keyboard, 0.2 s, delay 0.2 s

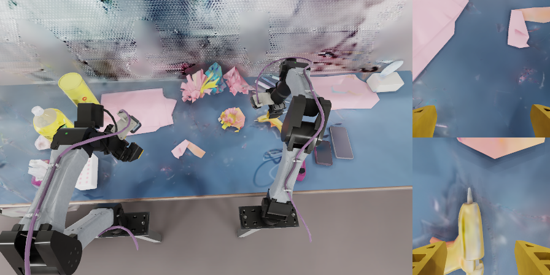R 258 777 551, -23 97 5, -25 -11 96, 53. L -258 684 343, 33 86 39, 77 -1 -64, 74. Camera 851, 0 88 47, 100 0 0

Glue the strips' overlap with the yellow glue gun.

R> a3 f23 s4 k3 j1 x1
